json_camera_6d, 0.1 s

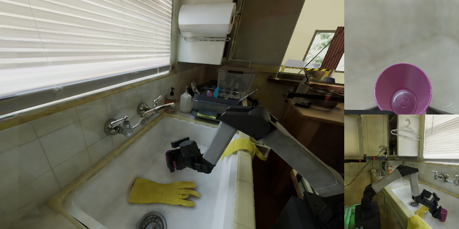R 14 267 747, -51 10 86, 83 -21 52, 74. Camera 600, 5 -90 -43
{"arm": {"position": [0.014, 0.267, 0.747], "rotation": [-0.228, -0.973, -0.026, 0.831, -0.208, 0.515], "gripper": 0.074}}

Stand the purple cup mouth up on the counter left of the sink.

{"arm": {"position": [0.007, 0.265, 0.756], "rotation": [-0.229, -0.973, -0.033, 0.826, -0.212, 0.523], "gripper": 0.074}}
